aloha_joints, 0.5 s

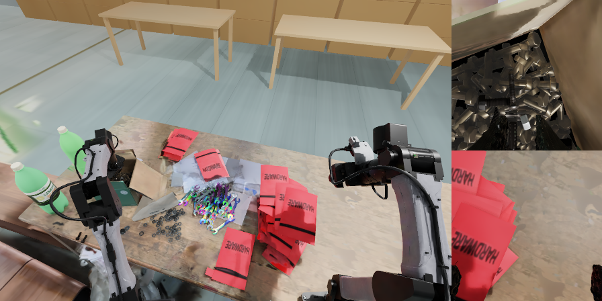R joints -13 76 99 -84 -7 -12, 274 -347 323, 50 2 -87, 1 -100 -1, 94. L joints 19 138 131 -65 -7 -51, 505 507 99, 24 22 -95, 92 -35 15, 23. Camera -123 46 867, 70 -3 -71, -5 -100 0
[0.328, 2.413, 2.281, -1.131, -0.126, -0.889, 0.24, -0.222, 1.327, 1.728, -1.466, -0.125, -0.205, 1.00]

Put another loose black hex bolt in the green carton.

[0.362, 2.205, 2.279, -1.199, -0.012, -0.463, 0.26, -0.222, 1.327, 1.728, -1.466, -0.125, -0.205, 1.00]
